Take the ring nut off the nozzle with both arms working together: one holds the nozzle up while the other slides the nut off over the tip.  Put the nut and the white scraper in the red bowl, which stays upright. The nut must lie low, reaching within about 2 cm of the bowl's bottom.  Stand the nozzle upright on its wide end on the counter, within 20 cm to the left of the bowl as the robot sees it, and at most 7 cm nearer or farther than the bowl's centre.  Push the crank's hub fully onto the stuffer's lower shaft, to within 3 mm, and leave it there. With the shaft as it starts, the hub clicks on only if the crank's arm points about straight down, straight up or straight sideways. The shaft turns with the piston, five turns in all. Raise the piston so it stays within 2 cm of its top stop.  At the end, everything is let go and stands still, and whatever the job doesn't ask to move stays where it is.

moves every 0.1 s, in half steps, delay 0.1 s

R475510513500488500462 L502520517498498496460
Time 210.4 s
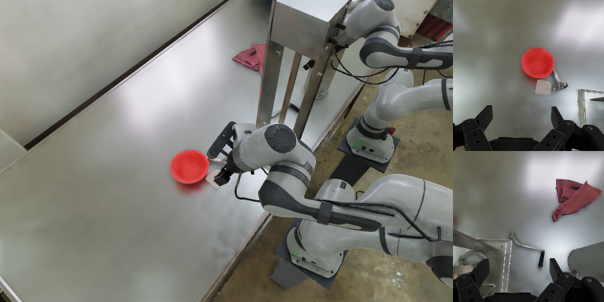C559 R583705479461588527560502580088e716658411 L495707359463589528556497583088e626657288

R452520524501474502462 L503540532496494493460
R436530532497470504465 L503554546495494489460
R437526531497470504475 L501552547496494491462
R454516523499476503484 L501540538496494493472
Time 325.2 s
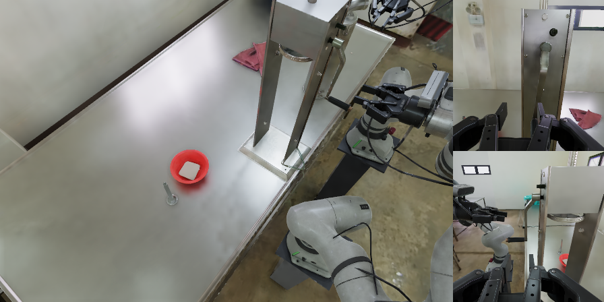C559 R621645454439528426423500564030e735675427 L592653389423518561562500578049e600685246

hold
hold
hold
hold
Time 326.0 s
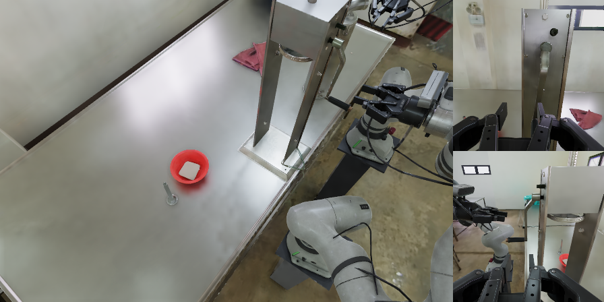C559 R621645454439528426423500564030e735675427 L592653389423518561562500578049e600685246

hold
hold
hold
hold
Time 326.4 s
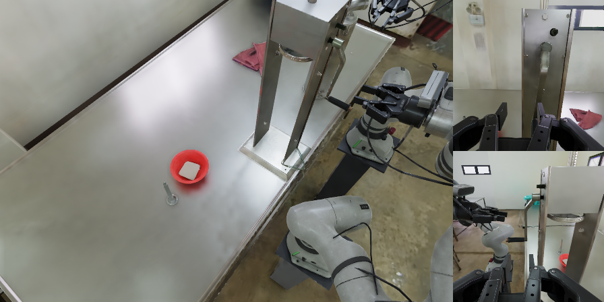C559 R621645454439528426423500564030e735675427 L592653389423518561562500578049e600685246

done
